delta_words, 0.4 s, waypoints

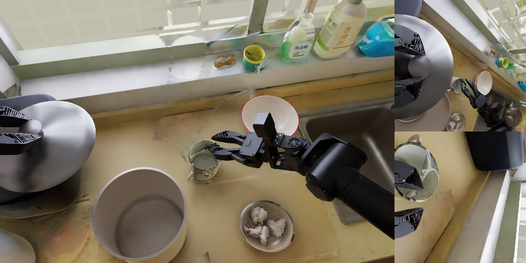R 45 740 426, -79 46 41, 47 1 89, 30. L -303 446 283, 59 70 41, 58 -1 -82, 36. Camera 821, 0 85 53, 100 0 0

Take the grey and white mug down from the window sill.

R left 1 up 37 near 2 tipaway 2 ccw 9 tipright 8 open 3 L right 0 close 13
